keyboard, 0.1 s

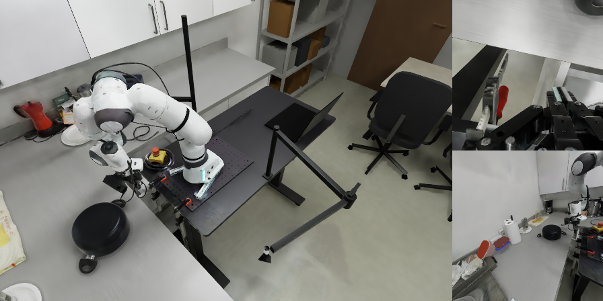R -466 1113 804, 10 99 9, -83 3 55, 0. Camera 1187, 0 72 69, 100 0 0

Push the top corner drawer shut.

> d3 f13 w1 l1
